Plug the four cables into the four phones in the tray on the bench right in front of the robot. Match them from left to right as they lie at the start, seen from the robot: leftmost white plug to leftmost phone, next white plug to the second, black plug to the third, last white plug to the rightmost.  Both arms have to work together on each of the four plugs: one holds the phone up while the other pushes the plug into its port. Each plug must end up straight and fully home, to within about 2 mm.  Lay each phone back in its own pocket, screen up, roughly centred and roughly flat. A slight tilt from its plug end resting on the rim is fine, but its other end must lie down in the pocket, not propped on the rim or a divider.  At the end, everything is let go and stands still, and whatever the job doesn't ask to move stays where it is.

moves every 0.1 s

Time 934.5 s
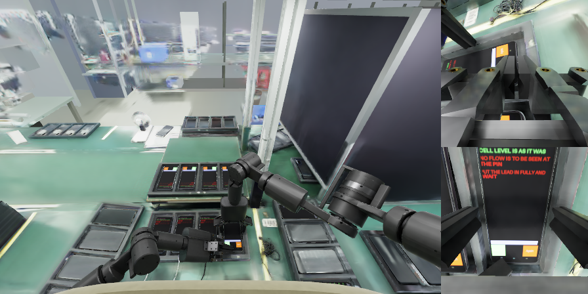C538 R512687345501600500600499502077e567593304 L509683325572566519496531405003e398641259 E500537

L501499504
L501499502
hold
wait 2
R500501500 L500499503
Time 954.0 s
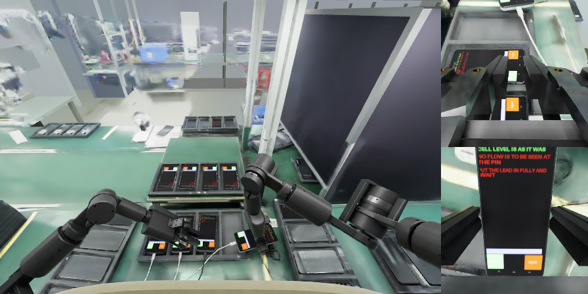C538 R534678333517598505526500403073e583604302 L479670329570571502502500400018e378631275 E500537

hold
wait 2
R500500500500499500490e500500500
R498500501500496500490e500500500
R495501502499492501490e499499501
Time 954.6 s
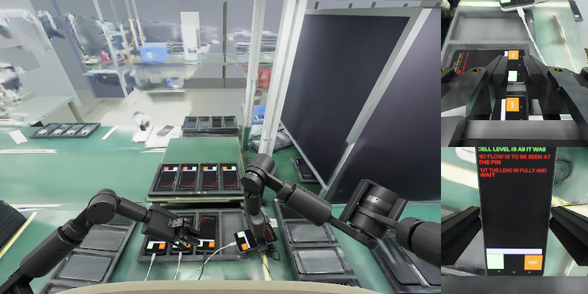C538 R534678333516599505529500404073e583604302 L479670329570571502502500400018e378631275 E500537

R492502503498488501490e498498501
R490502504498485501490e497497501
R488503504498482502490e497497501
R487503505498479502490e497497501
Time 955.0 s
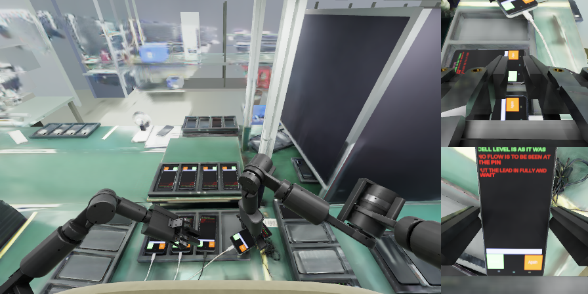C538 R529679335513599505552498414073e581603303 L479670329570571502502500400018e378631275 E500537

R487503506498478502490e495497501
R485503507499477502490e494496501
R485503507499476501490e494495501
R485502507499475501490e493495501
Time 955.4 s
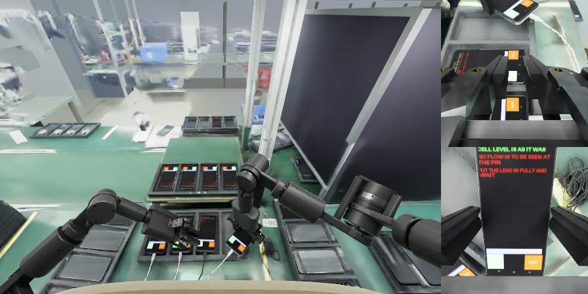C538 R524680337509599507576498435073e580602303 L479670329570571502502500400018e378631275 E500537

R484502507499475502490e495495501
R485503507500475502490e495495501
R486502507500476501490e495496501
R487502506500477501490e494495501
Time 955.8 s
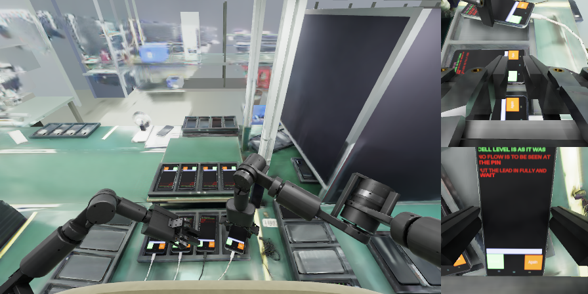C538 R517682341503600508596499472073e577600304 L479670329570571502502500400018e378631275 E500537

R487502506501479501490e495496501
R489501506501482501490e495496501
R490501505501484500490e496497501
R493501504501487500490e496497500
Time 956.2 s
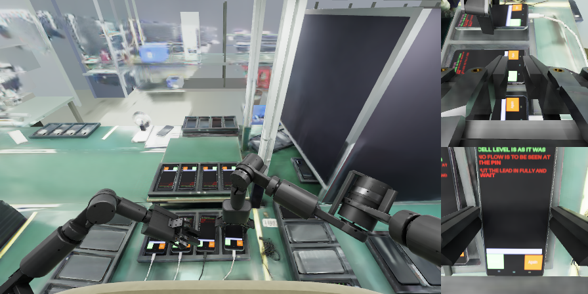C538 R513682343500600510600500495073e576598304 L479670329570571502502500400018e378631275 E500537

R495500503500490500490e498498500
R497500502500494500490e499499500
Re500500500
hold
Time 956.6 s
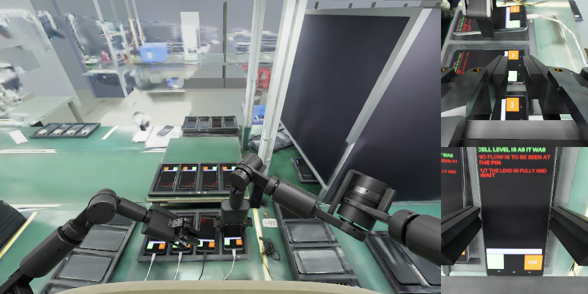C538 R511683344499599510600501504073e575598304 L479670329570571502502500400018e378631275 E500537

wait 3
R501502500
R501504500
R501505500
R501503501
R500502500
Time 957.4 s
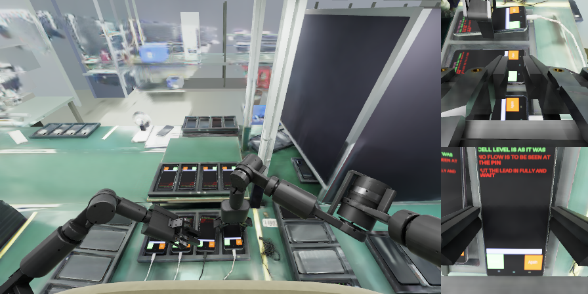C538 R511683344498599510600501505073e575598304 L479670329570571502502500400018e378631275 E500537

R499503499
R498502500
R499503500
R500503500
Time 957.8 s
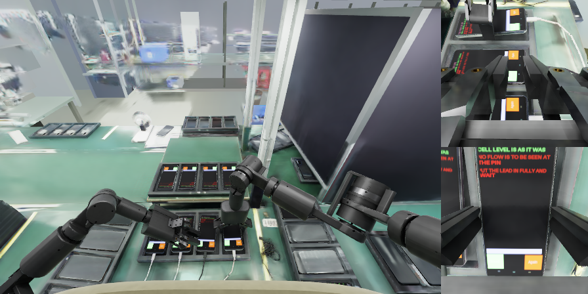C538 R511684344499600510600501504073e574598303 L479670329570571502502500400018e378631275 E500537

R500503501
R500502501
R500501500
R500501500
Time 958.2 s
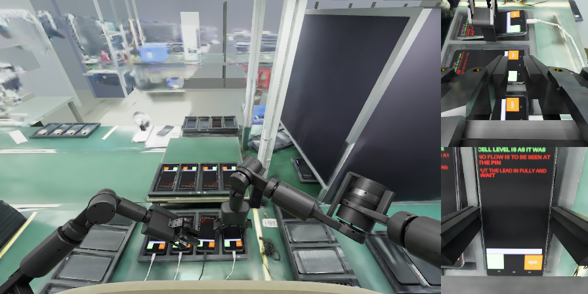C538 R511686344499600509600501504073e574599303 L479670329570571502502500400018e378631275 E500537

R500502500
R500503500500500500514
R500503500500499500506
R500503500500499500505
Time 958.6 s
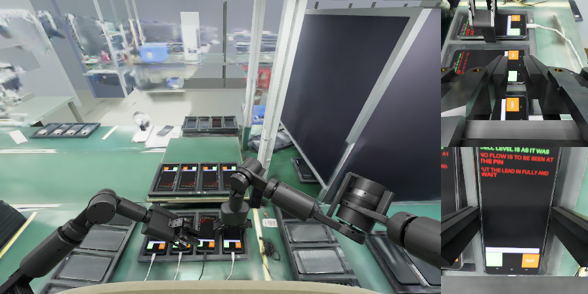C538 R511686344499600510600501505075e574599303 L479670329570571502502500400018e378631275 E500537

R500502500
R501502500
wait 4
R499496501
R499491502
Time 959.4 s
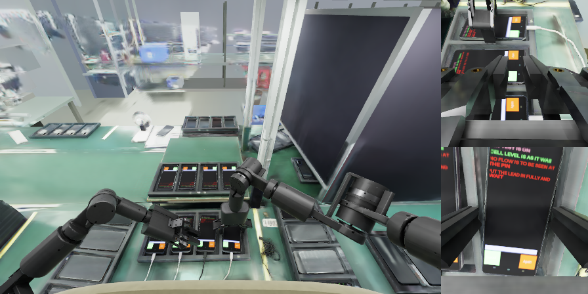C538 R511686344499599510600501506076e574599303 L479670329570571502502500400018e378631275 E500537

R500488499499501500500
R500487497498502500500
R500486497497502500500
R500486497497501500500
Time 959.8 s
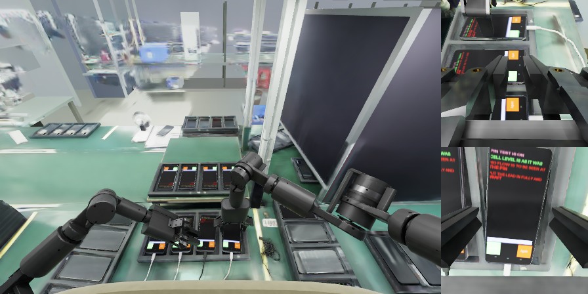C538 R512682344500600508600500504076e574597304 L479670329570571502502500400018e378631275 E500537

R500489497497501500500
R500489497497501500500
R500487496497501499500
R500486497497502499500
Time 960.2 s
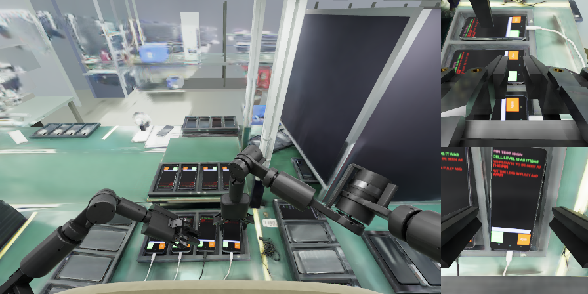C538 R511676342500600503600500502076e572594305 L479670329570571502502500400018e378631275 E500537

R499486497497502500500
R499490497
R500495498
hold
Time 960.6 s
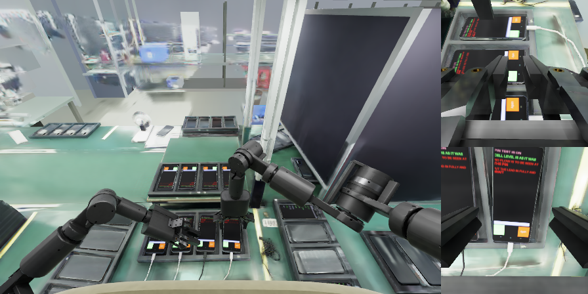C538 R511673341500600501600500501076e572592306 L479670329570571502502500400018e378631275 E500537

hold
hold
hold
hold
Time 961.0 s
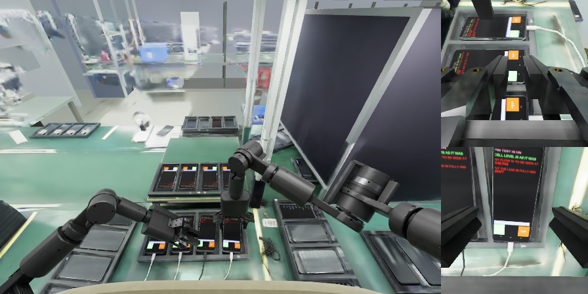C538 R511673341500600501600500501076e572592306 L479670329570571502502500400018e378631275 E500537

hold
hold
hold
hold
